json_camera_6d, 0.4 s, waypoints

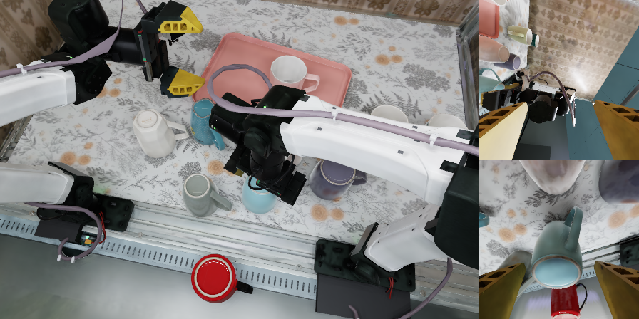R 48 47 640, 1 43 90, 86 46 -23, 92. L -70 -170 525, 98 17 -9, 4 -65 -76, 91. Camera 701, 0 -41 -91
{"right": {"position": [0.048, 0.047, 0.640], "rotation": [0.509, -0.782, 0.360, 0.861, 0.455, -0.227], "gripper": 0.092}, "left": {"position": [-0.070, -0.170, 0.525], "rotation": [0.187, -0.743, 0.643, 0.044, -0.648, -0.761], "gripper": 0.091}}

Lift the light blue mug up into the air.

{"right": {"position": [0.047, 0.054, 0.661], "rotation": [0.516, -0.780, 0.355, 0.857, 0.466, -0.222], "gripper": 0.093}, "left": {"position": [-0.070, -0.170, 0.525], "rotation": [0.189, -0.742, 0.643, 0.044, -0.647, -0.761], "gripper": 0.091}}
